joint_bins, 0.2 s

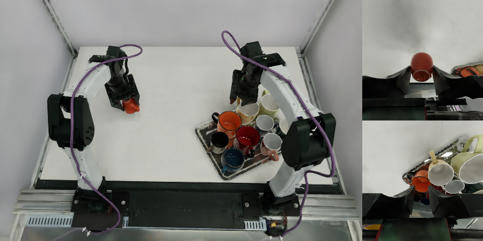R joints 15 98 91 -63 -2 24, 345 -191 161, 32 11 -94, -12 -98 -16, 40. L joints -8 109 90 -58 5 -32, 370 228 93, 17 -9 -98, 36 -92 15, 61. Camera -182 -6 940, 49 3 -87, 2 -100 -2

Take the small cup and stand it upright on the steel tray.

130 110 105 149 121 128 112 126 131 136 119 144 119 54
